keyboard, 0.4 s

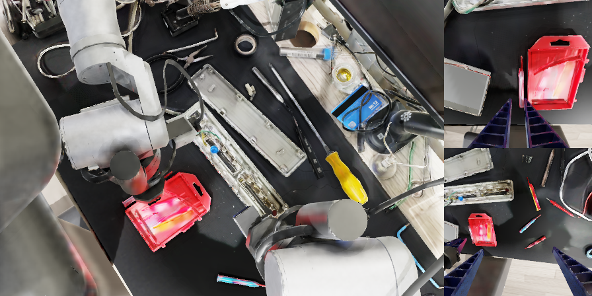R 64 757 33, -10 98 15, 56 18 -81, 103. L -141 899 174, -1 100 -1, 58 0 -82, 21. Camera 951, 0 97 25, 100 0 0

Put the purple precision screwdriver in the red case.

L> f10 s1
